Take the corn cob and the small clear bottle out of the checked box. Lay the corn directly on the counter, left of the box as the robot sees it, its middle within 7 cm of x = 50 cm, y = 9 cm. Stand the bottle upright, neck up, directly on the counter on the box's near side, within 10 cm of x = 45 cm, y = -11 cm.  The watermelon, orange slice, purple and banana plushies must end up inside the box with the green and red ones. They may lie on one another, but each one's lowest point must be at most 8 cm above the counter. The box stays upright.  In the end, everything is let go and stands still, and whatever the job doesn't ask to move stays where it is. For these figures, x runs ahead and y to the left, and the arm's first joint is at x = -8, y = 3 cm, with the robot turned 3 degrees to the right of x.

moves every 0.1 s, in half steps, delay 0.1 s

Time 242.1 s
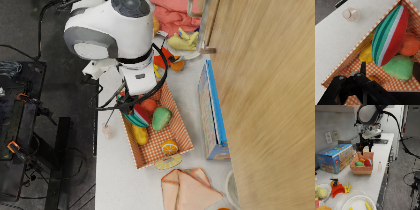C562 R487673339496600493549508587073e377566353

R496496498
R496496501
R497498503
R496498504
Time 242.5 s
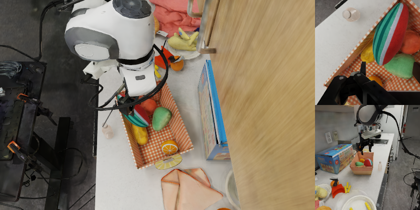C562 R487673338496600493552508585073e377566353

R496498504
R496498504
R496498504
R496498504
R496498504
R496498504
R497498503
R496498501
R496500501
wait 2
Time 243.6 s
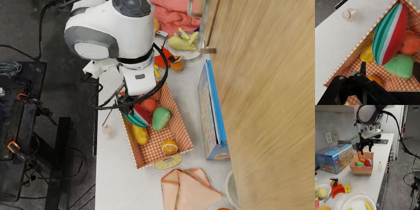C562 R487673338496600493552508585073e377566353

hold
hold
hold
hold
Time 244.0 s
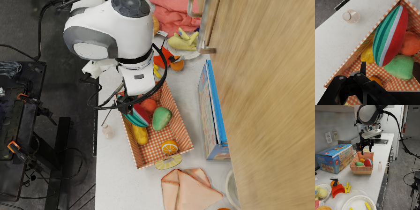C562 R487673338496600494552508585073e377566353

hold
R500512500497502505500
R497526500494504511500
R493558501484510525506
R494588500478514536506
R507600502477514531505
R521602500480510523500
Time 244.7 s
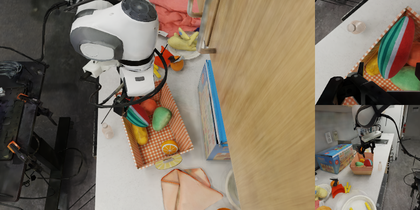C562 R482679339484598490553517583080e380569354

R527592495485506513500
R523576490490504509500
R523552487491504505500
R525536489493504501500
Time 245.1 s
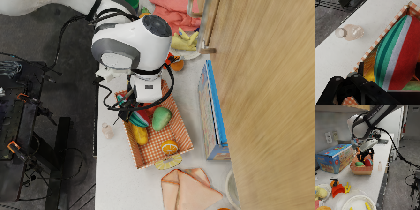C562 R482692340476596486553525581080e389576357

R523526490494504500500
R522522491494502500500
R520518493494502500500
R520516493494502500500
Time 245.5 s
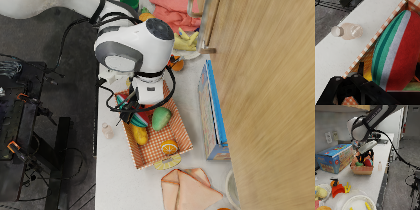C562 R482694340475596485553526581080e391577357

R519514491496502498460
R519516491496502498460
R515514492496502498460
R513510497496502498460
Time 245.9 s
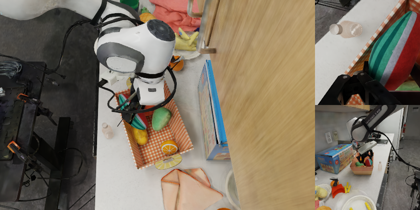C562 R483695339475596485554526580061e391578358

R510506499497502500460
R506504500499500499460
R503504500500500500460
R499504501
